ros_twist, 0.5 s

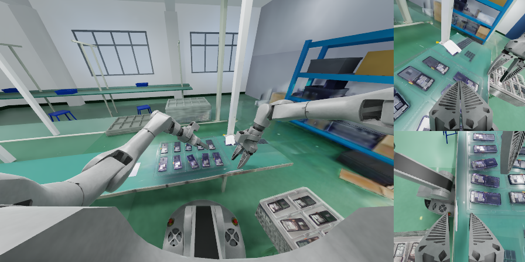R 261 -205 67, -7 33 -94, 98 22 0, 63. L 372 -35 93, 25 -67 -69, -75 -59 30, 0. Base. Camera -237 22 586, 86 2 -51, 1 -100 -2

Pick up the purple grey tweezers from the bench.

right_twist: {linear: {x: -0.015, y: 0.032, z: -0.064}, angular: {x: -0.01, y: 0.04, z: 0.00}}
right_gripper: {position: 0.023}
left_twist: {linear: {x: 0.000, y: 0.000, z: 0.000}, angular: {x: 0.00, y: 0.00, z: 0.00}}
left_gripper: {position: 0.000}
cmd_vel: {linear: {x: 0.001, y: 0.000}, angular: {z: -0.001}}
